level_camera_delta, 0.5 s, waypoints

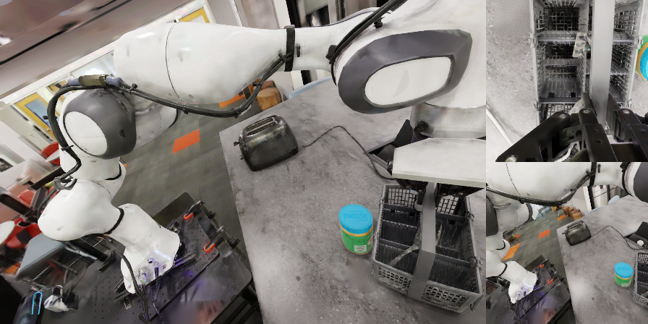R 216 385 246, -2 100 1, -84 -2 54, 18. Camera 597, -23 57 79, 93 38 0

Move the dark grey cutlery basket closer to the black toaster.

R506390499497500494482
